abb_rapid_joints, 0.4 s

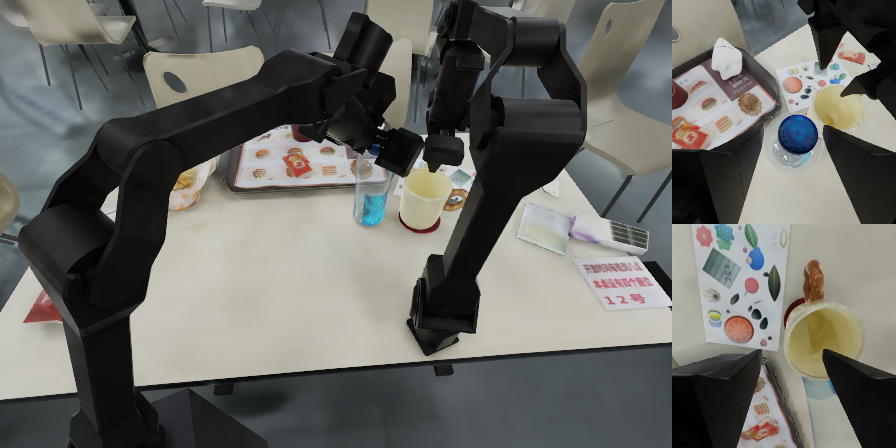R joints -28 94 82 -77 0 97, 259 -367 138, 1 0 -100, -82 57 0, 55. L joints -60 115 107 -40 1 1, 271 -242 190, 33 -58 -74, -87 -49 0, 55. Camera -126 -2 547, 58 -24 -78, -38 -92 0
T_ROB_R: MoveAbsJ [-28.1,94.4,81.5,-77.1,-0.3,96.9], vmax, fine, tool0;
T_ROB_R: g_MoveTo 55.3;
T_ROB_L: MoveAbsJ [-59.6,115.5,107.0,-39.7,0.9,0.6], vmax, fine, tool0;
T_ROB_L: g_MoveTo 55.1;

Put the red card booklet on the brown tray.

T_ROB_R: g_MoveTo 55.9;
T_ROB_L: MoveAbsJ [-59.6,113.7,105.4,-40.4,0.8,0.6], vmax, fine, tool0;
T_ROB_L: g_MoveTo 56.0;
